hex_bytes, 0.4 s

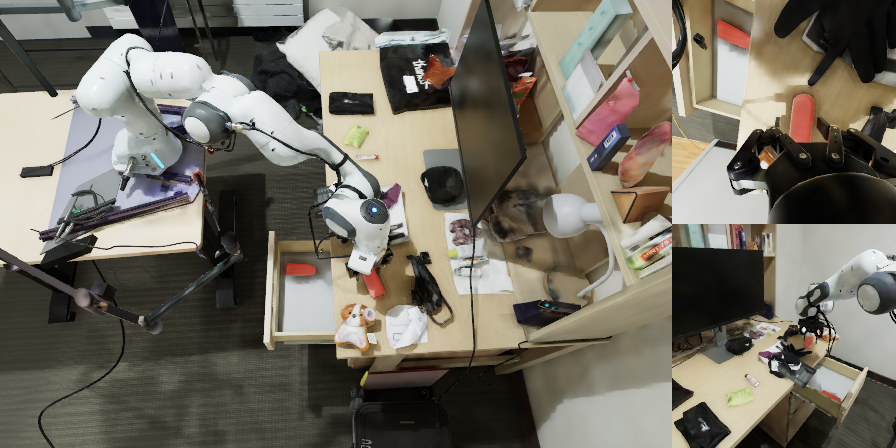R 116 1242 448, 3 100 -9, 93 1 36, 67. Camera 1275, 1 90 44, 100 -1 0

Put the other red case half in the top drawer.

8027FA86F8008008003AC
